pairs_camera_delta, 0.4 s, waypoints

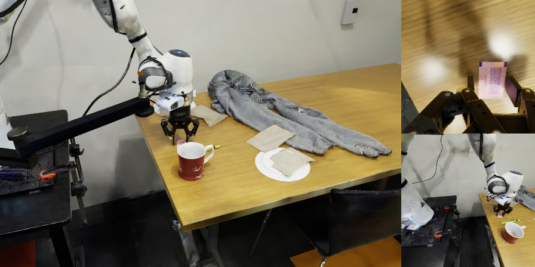R -75 31 1339, -2 85 53, 100 -1 5, 46. Camera 779, 1 -83 -55

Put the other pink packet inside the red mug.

position x=+2 y=+1 z=+3 rotation rx=+0.9 ry=-0.5 rz=-0.2
